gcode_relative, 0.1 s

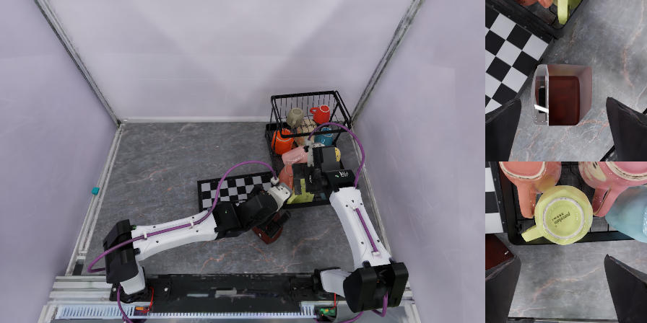R 305 -276 181, 53 1 -85, 10 -99 4, 87. L 209 -126 175, 50 -55 -67, -74 -67 -1, 87. Camera -94 -40 981, 53 0 -85, 0 -100 0

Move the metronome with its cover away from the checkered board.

T2 G91 G1 X0.0 Y0.0 Z0.0 A0.0 B0.0 C0.0 S80.2
